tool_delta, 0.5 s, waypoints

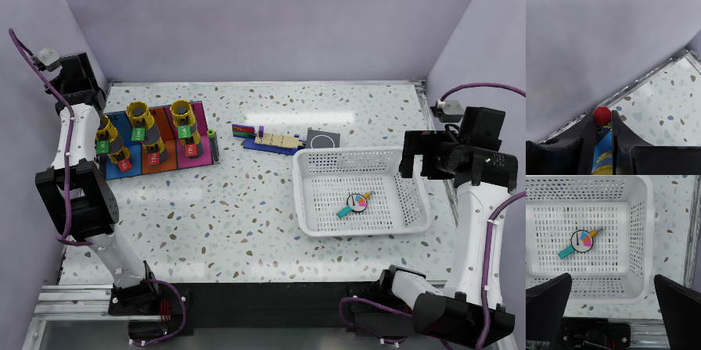R 366 701 415, -2 77 64, 100 1 2, 84. L -511 734 629, -74 45 49, 56 1 83, 16. Camera 967, 0 87 49, 100 0 0

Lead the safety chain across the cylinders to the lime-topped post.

R500500500500500500501 L512499492500501499484
